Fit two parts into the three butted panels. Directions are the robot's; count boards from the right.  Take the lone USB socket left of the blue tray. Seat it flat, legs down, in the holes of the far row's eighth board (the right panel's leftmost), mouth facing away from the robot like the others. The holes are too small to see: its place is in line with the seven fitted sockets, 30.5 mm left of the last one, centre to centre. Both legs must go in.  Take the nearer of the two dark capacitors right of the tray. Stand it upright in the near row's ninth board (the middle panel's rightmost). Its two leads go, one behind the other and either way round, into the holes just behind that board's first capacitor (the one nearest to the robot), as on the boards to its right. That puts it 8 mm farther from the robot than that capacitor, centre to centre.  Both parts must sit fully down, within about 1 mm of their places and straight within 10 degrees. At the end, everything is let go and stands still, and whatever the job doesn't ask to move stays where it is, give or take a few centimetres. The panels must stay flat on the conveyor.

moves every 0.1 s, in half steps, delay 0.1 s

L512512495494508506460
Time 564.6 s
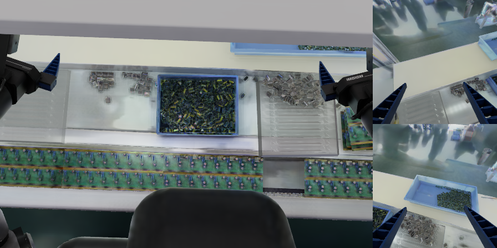C579 R580724328483558580597497524101e584712216 L422727335524560577595503469101e415716228

L521526491487518513460
L535542484479530521460e439468518
L547554481474538528460e426456530
L549560477470542532470
L549556479470542532487
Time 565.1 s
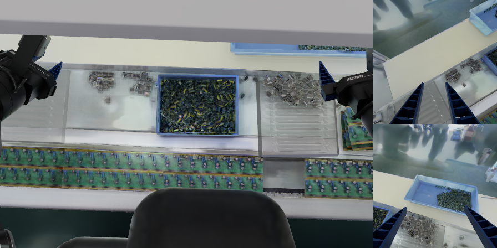C579 R580724328483558580597497524101e584712216 L431739330528579555581512443028e405709235

L551556479472542530500e466454570
L553560479472542532500e461440576
L549562477472542532500
L551560479472542532500
L545562479470542532500e518440601
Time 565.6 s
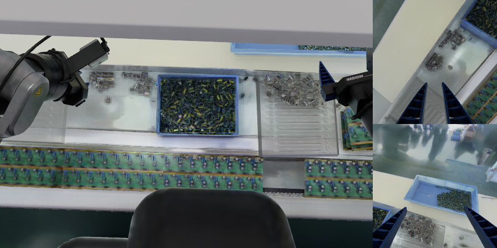C579 R580724328483558580597497524101e584712216 L443753324520594526554512416026e401699252

L535560484470544532500e538442600
L524562493479534525500
L524566495487522519500
L514558493489514513500
L508546498492510506500e526486527
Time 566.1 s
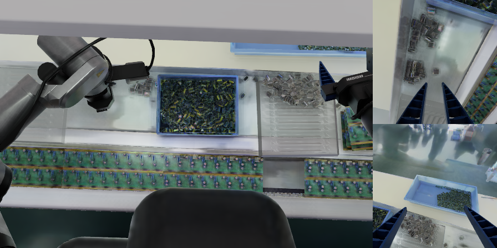C579 R580724328483558580597497524101e584712216 L451771320502600501524501403026e410692270

L500524504498504504500e507482520
L492506502
hold
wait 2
L500504502
L502508502
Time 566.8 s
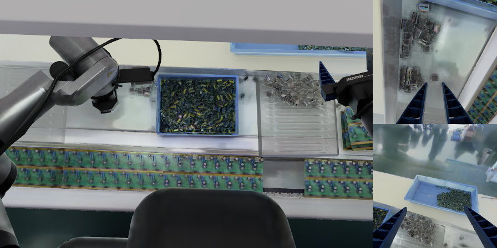C579 R580724328483558580597497524101e584712216 L452774320500600500522500402026e413690273

L504510500500502500500
L504506500e497476514
L504508500e497472518
L496506504
L502510500500502500500
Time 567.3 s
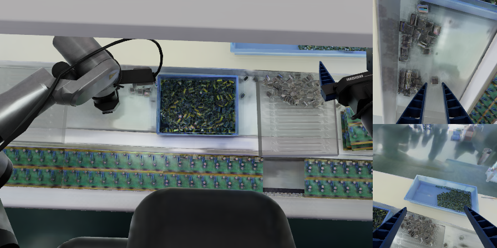C579 R580724328483558580597497524101e584712216 L452776321500600500521500402026e413687275

L504506500
L504508500e503486510
L502512500e503484512
L496510502500502502500
L500506500
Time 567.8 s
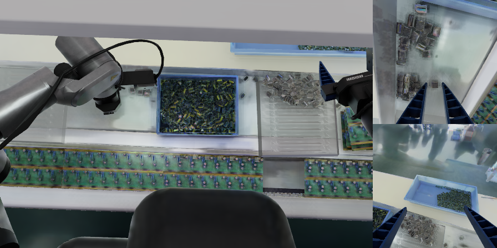C579 R580724328483558580597497524101e584712216 L453778321500600500520500402026e414686276

L502506498
L500508500
L498512498e502492506
L498510496e500490506
L492506500
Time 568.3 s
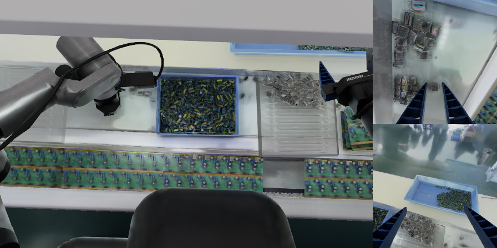C579 R580724328483558580597497524101e584712216 L453781320500600500520500402026e414685277

L494506500
L496506498
L494506498
L494508498
L494508496
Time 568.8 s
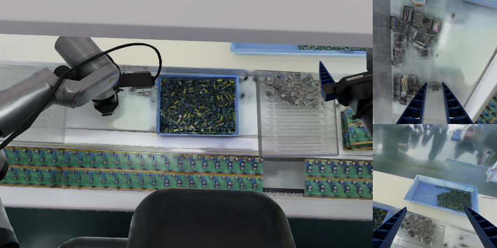C579 R580724328483558580597497524101e584712216 L451782321500600500520501402026e414685277

L500500500
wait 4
L500498496
L500496492
L498496494
Re508496496 L498500496
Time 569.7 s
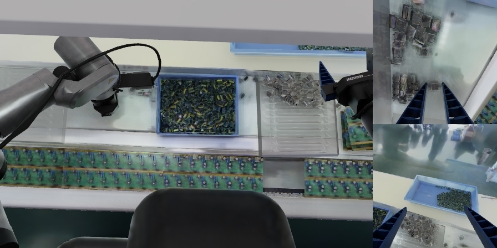C579 R580724328483558580597497524101e584712215 L451781320500600500520500402026e413685277

Re508496496 L498500498
hold
L498500500500500500482
L498500500500500500482
L500500500500500500491
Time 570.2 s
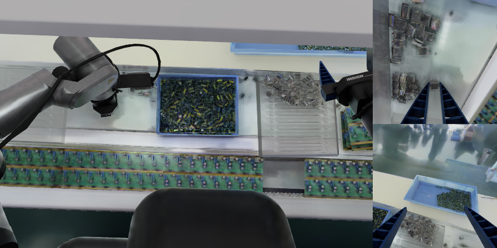C579 R580724328483558580597497524101e585711215 L451781320500600500520500402014e413684277

hold
hold
hold
R486504493498496506460 L504474494496504496505
R471510486497490510460 L505450490494506494500
R454518475493484516460 L515420483489514489500
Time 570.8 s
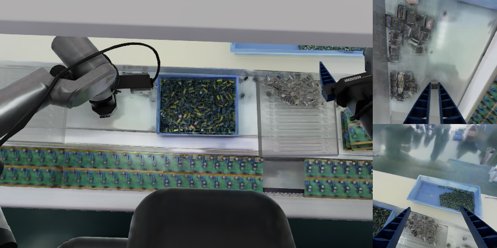C579 R576724327477558578596501528069e585711214 L451777318502600497518497402012e411682277

R442522467491480525460 L524402470481522481500
R438524466492478527466e513490477 L530426464478528471500e480456507
R438526466491480525482e513490479 L536458460476532465500e492472506
R438528464491478523495 L531480454476530463500
R434526464491478525500 L537486456478528461500
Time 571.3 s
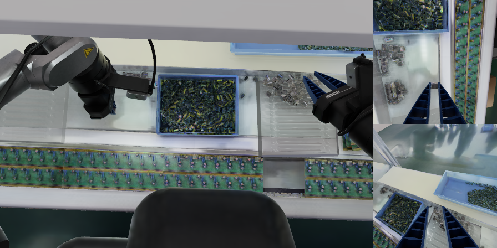C579 R561729319452555568587523544023e587710211 L459761308522595476490477403012e407675278

R434526466490478527500 L541490453483524457500
R432526466490478527500 L544490457487522453500
R432524468492478527500e502500502 L540490460487520451500e500518492
R430522466492478527500e504498504 L544488461489518449500e510520495
R436526464491478525500 L540490470499512450500
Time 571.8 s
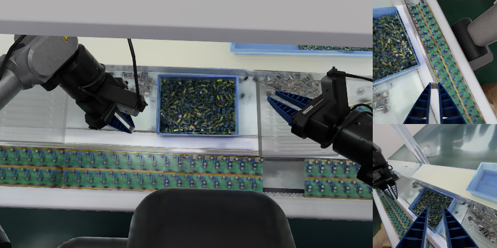C579 R541735309425543550566548558023e585711211 L470757296553571454454479414012e407682274

R434524466491478525500 L542490469505504446500
R430522468492478527500 L540488474507502444500
R428520468492478527500e495504524 L539490478505502446500
R430520468492478527500e500502528 L539488484513494449500e498534470
R432526466491476525500 L539488488519486451500e481532455
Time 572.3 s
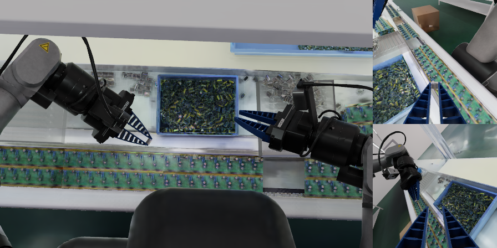C579 R525740301409528532542563565023e582713215 L480754290578544456447509416012e407691267

R432524466492476527500 L529490488521484453500
R428518468492478529500 L532486494523482453500
R428518470492478527500e483504551 L528488500526476458500
R426518470492476527500e484500563 L524488505528470464500
R439518478493482514500 L518490503524472470500
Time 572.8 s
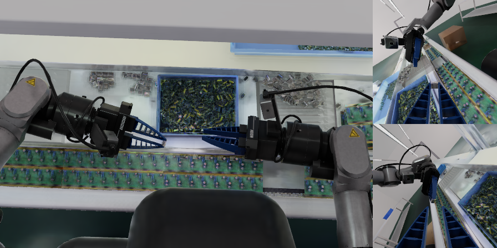C579 R506747291400504508508576565023e577715225 L489750289597512480477551417012e404701253

R443508489496490508500 L514490503521476477500
R456502497500496506500 L510492503517482483500
R466500500e503498510 L508494504511486487500
R482498501e512494507 L506498504506492494500
R496502496 L504498502
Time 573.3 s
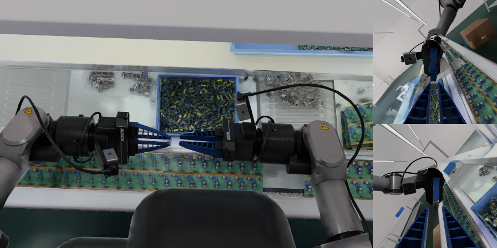C579 R496748290400499505502577564023e573716230 L491748290600500495496564423012e404707243

hold
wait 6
R494502500
R488502501
R488500501
R488498501e508496508
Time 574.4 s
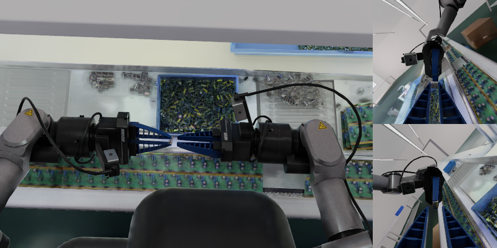C579 R495748290400500504503577564023e574715231 L491748290600500496497564423012e405707242

R486500501e510494507
R488502499
R490500501
R490500501
R492500498
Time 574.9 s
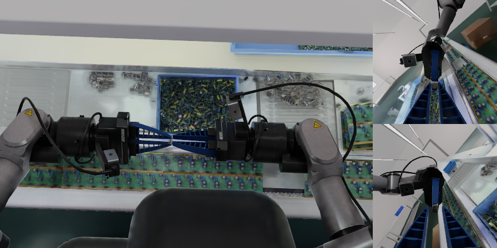C579 R492748290400500504503577564023e575715232 L491748290600500496497564423012e405707242

R496498498
hold
hold
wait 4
R500500500500500500477
R500500502500500500477
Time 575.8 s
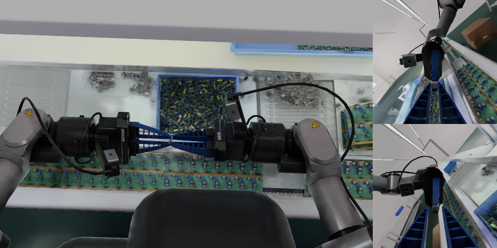C579 R492748290400500504502577564017e574715232 L491748290600500496497564423012e405707242

R500500500500500500490
R500500500500500500492
R500500500500500500492
R500500500500500500492
L500502500500500500514
L500502500500500500514
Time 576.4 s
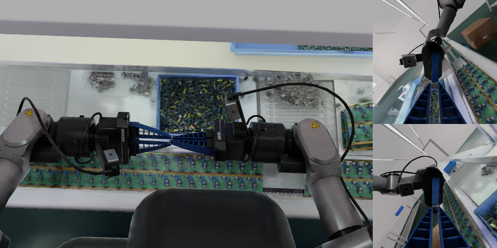C579 R492748290400500504502577564008e574715232 L492748290600500496497564423014e405707242

L498500500500500500509
hold
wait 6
R504500500 L490500501
R506500500 L480500501
R506506500505496490492 L462502504
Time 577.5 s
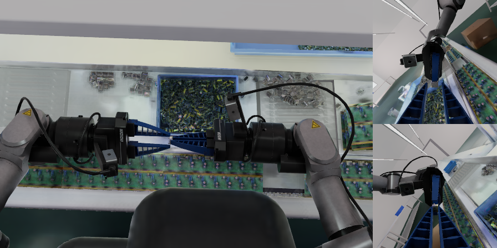C579 R492748290400500504502577564008e575714233 L490748290600500496497564423025e404706242

R504512498509490477492 L450500507
R500518496516484463492 L437490526489498513500
R500522494521478453492 L430482538477496525500
R500520494523474451492e547462545 L433472550474494534500
R500518496523474451492 L439470554470494538500
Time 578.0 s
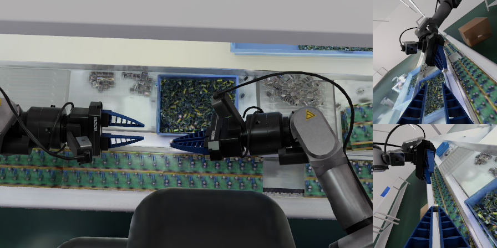C579 R492753289405529493515567573008e582710237 L475745296599511497492553416025e396699245

R500518494525474450492 L441468556470496540500
R498518494525474450492 L441470558470496540500
R496522494523474451492 L441468560470496540500
R496524494523474453492 L441468560470496538500
R494524494523474453492 L453474549478498531500
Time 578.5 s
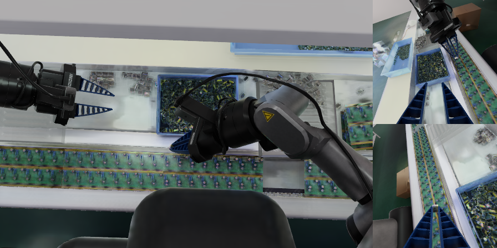C579 R492760287431571485523542588008e584701252 L459737310590544494483519403025e388680255

R490522495523474451492 L466482536485498523500
R490518495523472451492 L483492519493500512500
R490516495523472453492 L494498506
R490518499521474451492
R492522498521474451492e398456564
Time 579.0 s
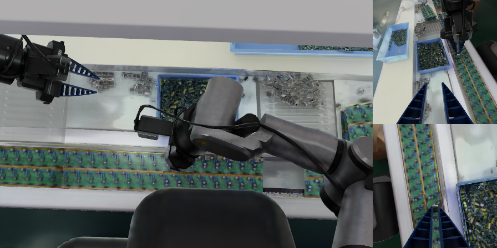C579 R491767286478597492514512598008e568695268 L453734316583555490483508402025e390672263

R492522500518480461492e415454551
R502522506514482469492 Le498488504
R502520506507492484492 Le498486506
R500518502
R502516502e495474516
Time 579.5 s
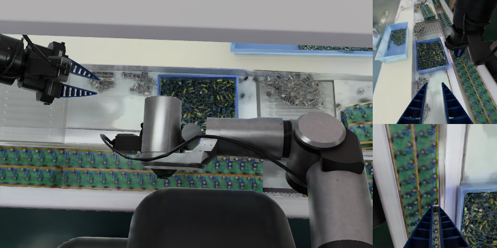C579 R490772286500600500505500600008e552689276 L453734316583555489482508402025e390671263

R502516498e495466522
R509512512
R508512508
R504510504
R502510502e493476514
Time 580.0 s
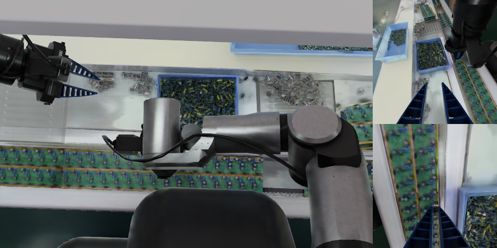C579 R490775286500600500505500600008e551686278 L453734316583555489482508402025e389671264

R502510500e491470517
R507504510 Le500488504
R504504506 Le500486506
R502504502
Re496488506
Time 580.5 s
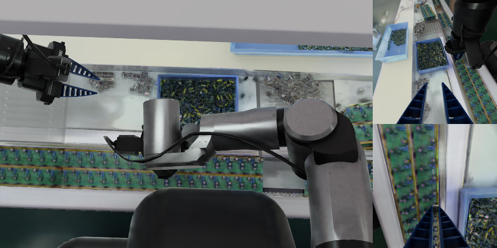C579 R490777286500600500505500600008e549683280 L453734316583555489482508402025e389670264

Re496488506
R502500506
hold
hold
hold
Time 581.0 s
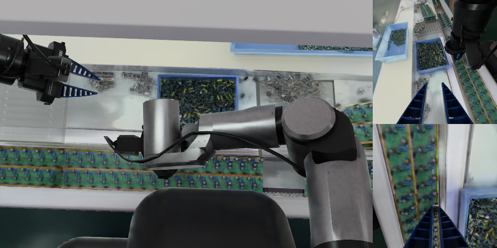C579 R490777286500600500505500600008e549682280 L453734316583555489482508402025e389669264

hold
hold
R498504500
R496506498
R498508498
R500512498
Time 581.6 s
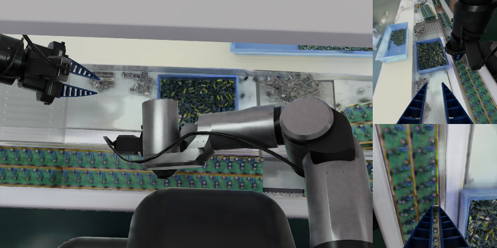C579 R490778286500600500505500600008e548682280 L453734316583555489482508402025e389669264

R500512500
R500510498e494492502
R500510498e496492504
R502508502
R502506502
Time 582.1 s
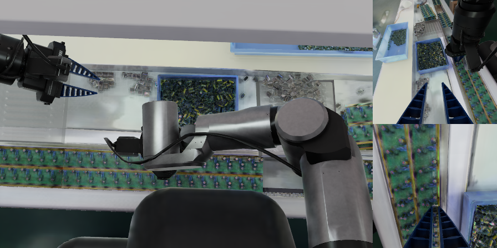C579 R490780286500600500505500600008e547682280 L453734316583555489482508402025e389669264

R502506500
R502506500
R500506498
hold
hold
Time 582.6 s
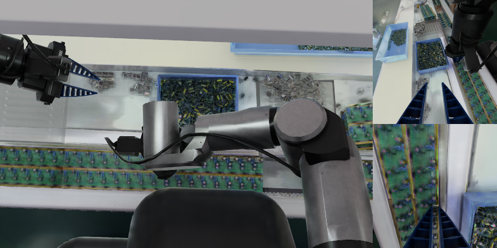C579 R490781286500600500505500600008e547682280 L453734316583555489482508402025e389669264

hold
hold
R502500500
R504502500
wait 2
R502502500
hold
R502502500
R500502502
R500504500
hold
R500504500
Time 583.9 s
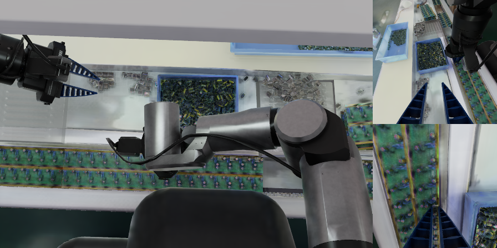C579 R491782286500600500505500600008e547683280 L453734316583555489482508402025e389669264

R498504500
R498504500
R498504498
R498504498
hold
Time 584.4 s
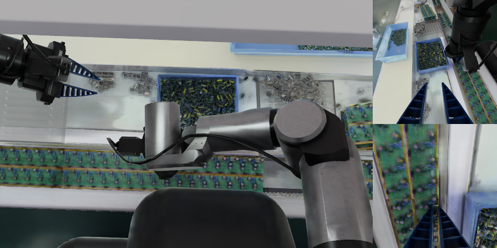C579 R491783286500600500505500600008e547683280 L453734316583555489482508402025e389669264

R500500500
hold
hold
hold
R500500500500500500514
R500500500500500500505
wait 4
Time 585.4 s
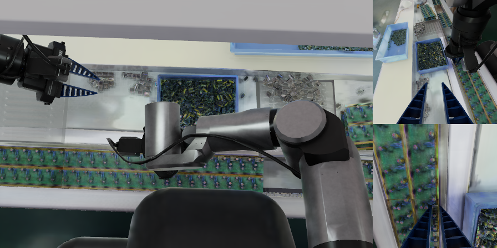C579 R491783286500600500505500600014e547683280 L453734316583555489482508402025e389669264

hold
R500498500
R500494500
R500490500
R498486502
R498484502
R498484502
R500466504
